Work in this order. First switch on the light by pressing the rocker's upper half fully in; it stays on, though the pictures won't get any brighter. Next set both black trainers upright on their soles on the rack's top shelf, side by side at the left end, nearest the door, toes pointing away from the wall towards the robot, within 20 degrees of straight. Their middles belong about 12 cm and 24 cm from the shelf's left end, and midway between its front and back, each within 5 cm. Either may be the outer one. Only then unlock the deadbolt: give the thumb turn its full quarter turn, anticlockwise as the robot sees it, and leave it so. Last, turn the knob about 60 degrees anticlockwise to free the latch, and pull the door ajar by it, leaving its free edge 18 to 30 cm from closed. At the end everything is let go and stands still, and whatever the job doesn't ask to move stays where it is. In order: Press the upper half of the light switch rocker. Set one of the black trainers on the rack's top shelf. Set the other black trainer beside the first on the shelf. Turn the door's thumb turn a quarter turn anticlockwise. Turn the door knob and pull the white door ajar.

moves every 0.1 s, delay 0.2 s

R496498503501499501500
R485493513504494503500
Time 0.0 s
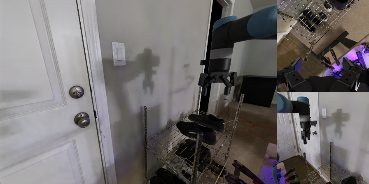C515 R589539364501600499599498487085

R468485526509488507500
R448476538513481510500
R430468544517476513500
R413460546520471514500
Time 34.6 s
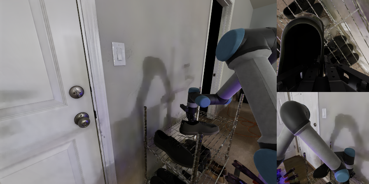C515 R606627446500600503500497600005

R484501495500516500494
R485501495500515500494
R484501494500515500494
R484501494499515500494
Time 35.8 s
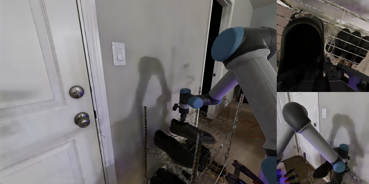C515 R589627442502600504555496583005

R486510495499515500494
R486511495499515500494
R486512495500515499494
R491514496500510500494
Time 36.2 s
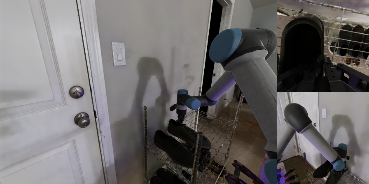C515 R583629441502600503570496571005

R496516498500504500494
R500516499
R501514498
R501509498499500499536
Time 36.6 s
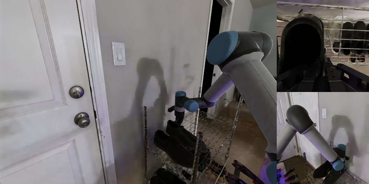C515 R581633440502600503576496565005

R501506498499500499536
R501505498499500500536
R501505498499500500524
R501505498499500500511
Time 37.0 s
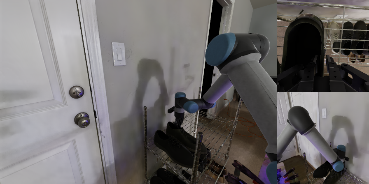C515 R581634440503600503576496565030

R501504498
R500502499
hold
hold
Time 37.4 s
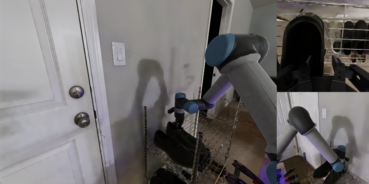C515 R581635440503600503576496565041

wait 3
R500494500
R500488500
R500483500
R499481500
R499480501
R499480501
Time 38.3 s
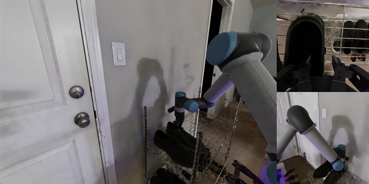C515 R581631439503600502576497565041

R499480501
R499480501
R499479501
R499479502
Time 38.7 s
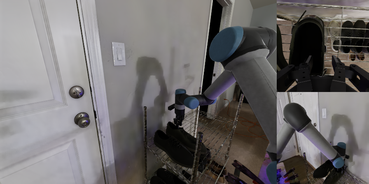C515 R581626439503600502576497565041

R498478502
R498479502
R498479501
R499479501
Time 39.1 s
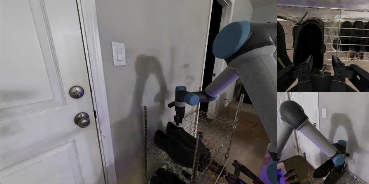C515 R581620439503600502576497565041

R498478501
R498479501
R498485502
R499491502
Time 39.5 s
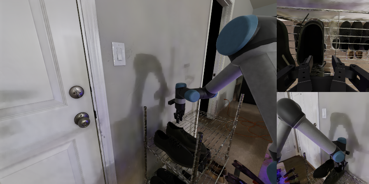C515 R580614439503600502576497565041

R499495502
R499495501
R499496501
R499497501
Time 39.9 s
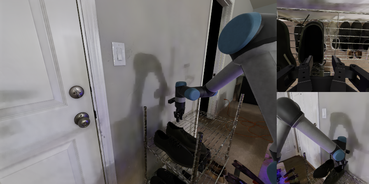C515 R580612439503600502576497565041

hold
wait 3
R493497499502499499500
R474491496507495498500
R447481491514490497500
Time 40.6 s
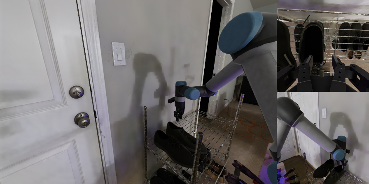C515 R580611439503600503576496565041

R420469481521485496500
R402458469527482497500
R390447453531481500500
R389440438532481504500
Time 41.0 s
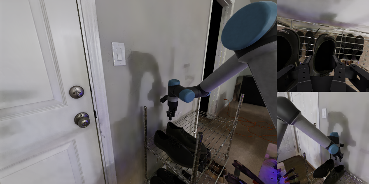C515 R555602434505596526564477573041

R395436424531482507500
R410437417528484509500
R429443419523486511500
R450454432517490510500
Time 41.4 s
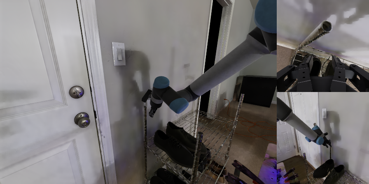C515 R520582413491581557551454573041

R471472455510493507500
R488488479505498503500
R498498495
hold
